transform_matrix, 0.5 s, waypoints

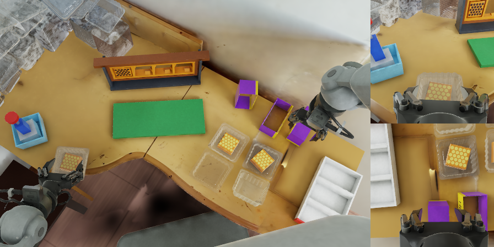R 381 -424 89, 0 -1 -100, 75 66 0, 69. L 482 286 50, 73 -24 -64, -32 -95 -1, 86. Camera 115 8 1083, 36 -9 -93, -25 -97 0
right matrix: -0.660 0.751 -0.001 0.381 0.751 0.660 -0.005 -0.424 -0.004 -0.004 -1.000 0.089; gripper: 0.069
left matrix: 0.604 -0.321 0.730 0.482 -0.209 -0.947 -0.244 0.286 0.769 -0.006 -0.639 0.050; gripper: 0.086

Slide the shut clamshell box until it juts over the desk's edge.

right matrix: -0.659 0.752 0.000 0.381 0.752 0.659 -0.006 -0.424 -0.004 -0.003 -1.000 0.089
left matrix: 0.603 -0.320 0.730 0.479 -0.206 -0.947 -0.245 0.286 0.771 -0.002 -0.637 0.049; gripper: 0.084
